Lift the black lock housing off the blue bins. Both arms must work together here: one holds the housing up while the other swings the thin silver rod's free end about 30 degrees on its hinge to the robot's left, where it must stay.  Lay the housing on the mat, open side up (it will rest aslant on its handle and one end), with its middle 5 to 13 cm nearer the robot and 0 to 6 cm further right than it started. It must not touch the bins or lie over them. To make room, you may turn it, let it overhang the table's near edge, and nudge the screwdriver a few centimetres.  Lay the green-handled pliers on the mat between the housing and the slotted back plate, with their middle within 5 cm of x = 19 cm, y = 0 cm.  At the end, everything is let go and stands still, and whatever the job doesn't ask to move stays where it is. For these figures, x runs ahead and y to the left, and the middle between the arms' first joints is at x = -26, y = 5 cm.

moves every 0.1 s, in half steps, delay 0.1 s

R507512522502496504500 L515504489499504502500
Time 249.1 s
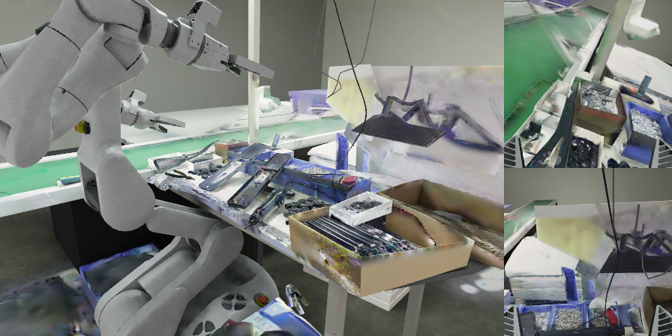C517 R503506490572533561564502423119e409533402 L422566618570538561572468438118e284517536

R514524542503492508500 L527508478499508504500
R522542569504484511500 L550510461498514506494
R527554590504478514500 L565510450498520506494
R526558600502472510500 L572508446501524508491
R529558600500470506500 L570508444502526510494
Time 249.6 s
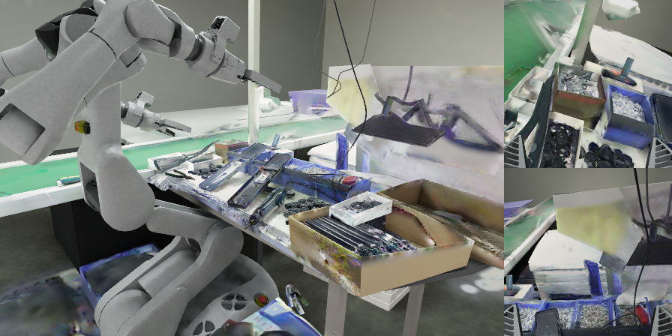C517 R509518508558538572574512434119e421534401 L433570608574543551565471430110e287524545

R526550600500468500500 L571504443502532510490e527538590
R525546599500466494500 L570504442504536511493e533534601
R520544587496466489495 L564500445509540514488
R519540578496466486495e551518526 L560500446514544515492
R516542575496466480495e536500510 L552496453517548515488
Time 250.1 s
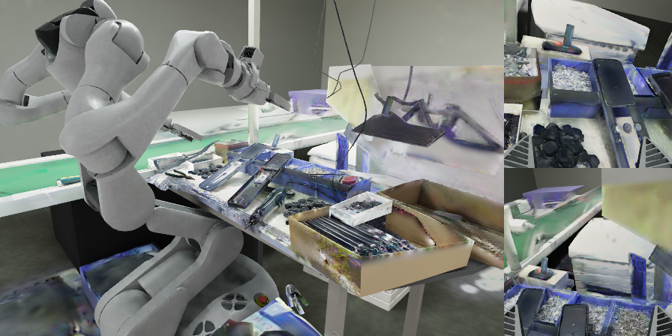C517 R516533531536538585591506458114e442541407 L449572592582551527542479412092e296531568

R512542574496464475500 L545492457518548513492
R509548575492458466500 L536490459519546514487
R509556575489454458500 L530488463521546513492e556452618
R505556571488450450500 L524482470523546513488e554430611
R504550565488450441500 L517484472525546514493
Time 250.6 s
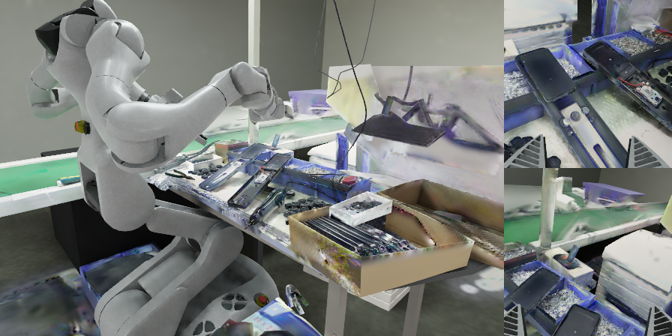C517 R518547550515537592596473495112e454537409 L458570579580559500503496400072e308525594

R502542555489450437494 L513484477525542511490
R499538547489452437494 L510482480525538511493
R500534537489454434495 L506484481520532510494e554416563
R499530531489454434500 L508478497520526507500e548430548
R496524526489454434500 L507482495515522508500
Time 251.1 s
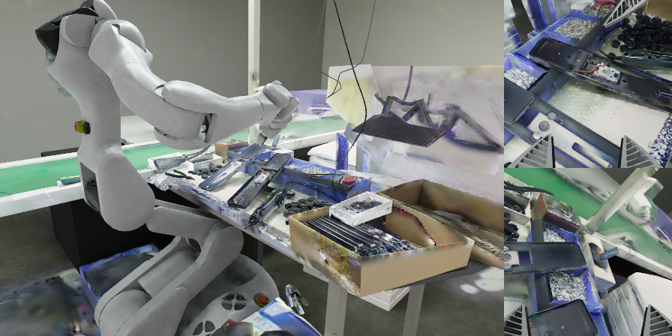C517 R517560560498544590561429536104e470530414 L459569571571569486471510405060e322508612

R497518521487454433500 L508478499514518505500
R495518517486454434500e549492541 L508476499514516505500
R497514513486454434500e540512546 L507480492514518505500
R497502516486454437500 L514474496516516503500
R495504509483454437500 L512476492514516505500
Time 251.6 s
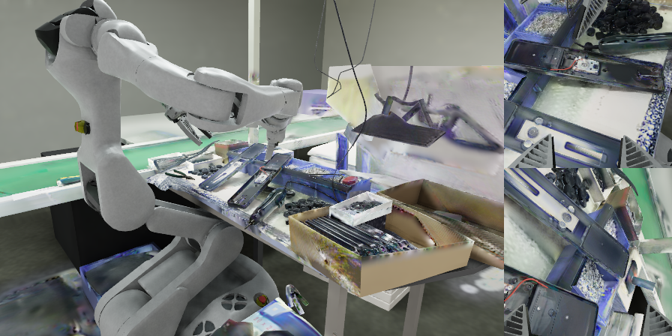C517 R514570563492560579495420560104e483526423 L458567568563576482455517412060e335502620

R497502503480454438500e538514554 L514472493514518505500e569474531
R492506501475452441500e534528567 L514476491513516506500e568460528
R483508501471452445500 L514474496514514505500
R489500501468454445500 L517472496514514505500
R493498496463458449500 L512478492513514506500e565426517
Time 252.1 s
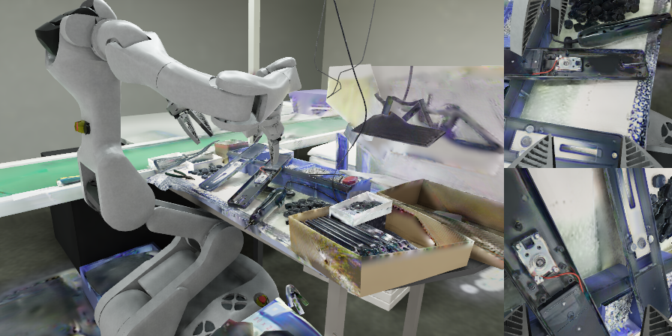C517 R511578559499582557436456563104e493526438 L458565563553583481441520421060e353495627

R494494495460462454500 L517472496514514505500
R496484502467472465500 L519470493515514508500
R499484504471482475500e556414557 L516476488515514510500
R509478505479490482500 L521472492515514508500
R522468509485496484500e539406534 L516476490512512508500
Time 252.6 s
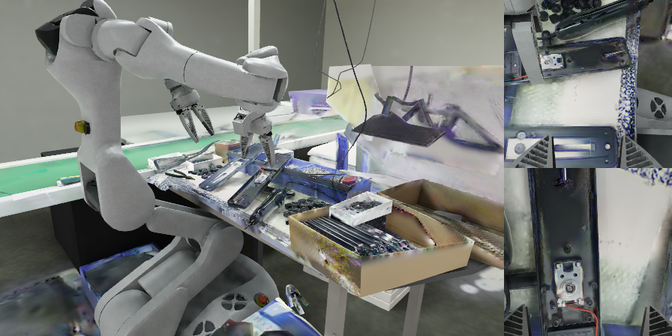C517 R506584554510596528416494553104e503518455 L459563560542589484430521431060e370479628

R519470512492498488500 L512482492510510506500
R515472516497500492500 L509488492508508507500
R505492504 L504494495e515464489
R506490508 L504494501e501480496
R502496501 L504494501
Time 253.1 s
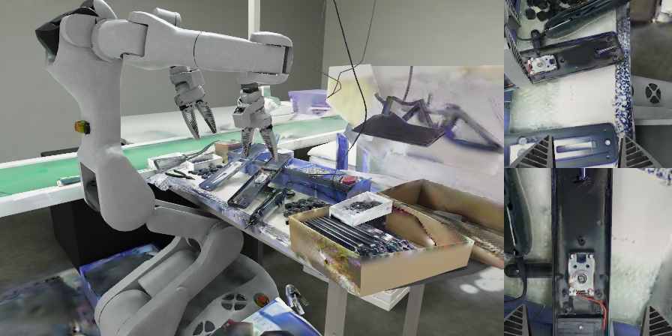C517 R509580555515596523415501552104e508507459 L461561558537592487426521436060e379468625

hold
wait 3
R505516504
R512532508
R515556510499500502500 Le491472495
R516570512497500503500e500508516 Le488464492
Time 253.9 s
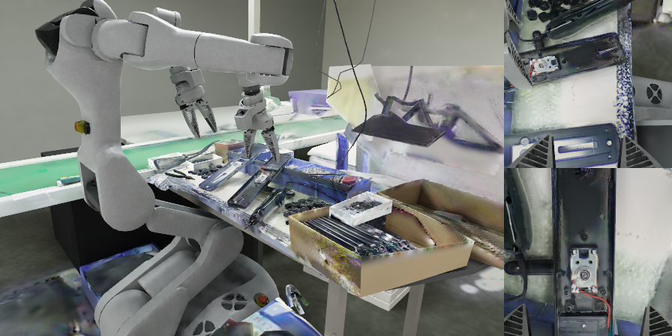C517 R512585557516596523415501553104e508509461 L461561558537592487426520436060e379466625

R511570512e500504516 L504494501
R517548520
R510542516 L496504499e491468492
R502542507 L496504499e488458489
R500530506499500502493 L506492502
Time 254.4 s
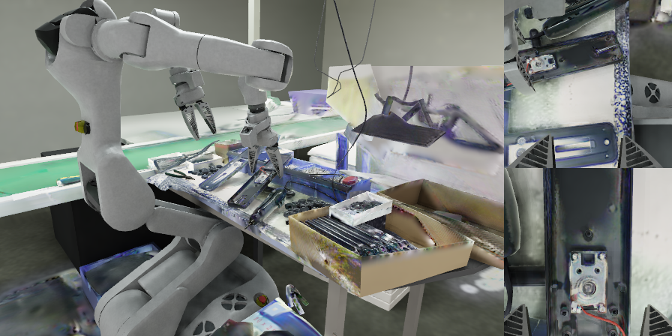C517 R514599560515596522415501553104e507511463 L461561558537592487426521436060e378461624

R499520504499500502493e503494505
R499512502500500500489e503490503 Le491474492
R506494508501500498492 Le491474492
R502496504 L503496500
hold
